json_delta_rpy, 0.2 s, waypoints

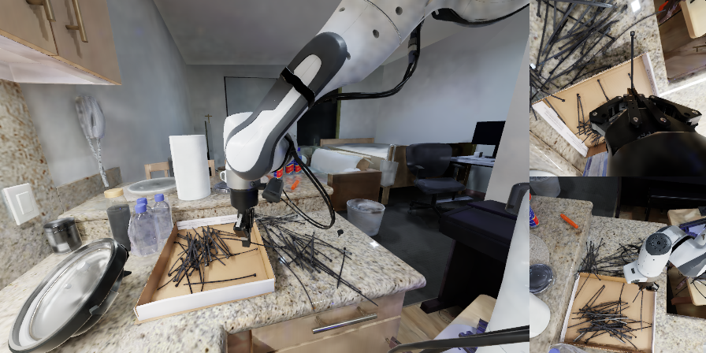R 445 269 108, 0 2 -100, -81 59 1, 4. Camera 7 420 416, 87 -43 -25, -45 -89 -3

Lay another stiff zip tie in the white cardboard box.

{"arm": {"position": {"x": 24.3, "y": 69.8, "z": -12.0}, "rotation": {"roll": -1.1, "pitch": 0.2, "yaw": 21.6}, "grip": 0.00}}
